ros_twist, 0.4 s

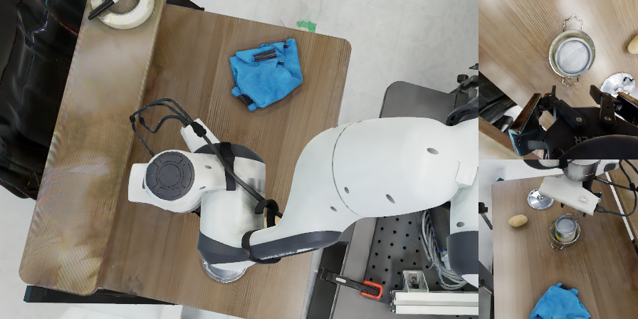R 665 80 63, 0 1 -100, -86 50 1, 68. Camera 551 118 1175, 4 -12 -99, -95 -30 0

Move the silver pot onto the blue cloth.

twist: {linear: {x: -0.011, y: -0.001, z: -0.049}, angular: {x: 0.00, y: 0.00, z: 0.00}}
gripper: {position: 0.068}
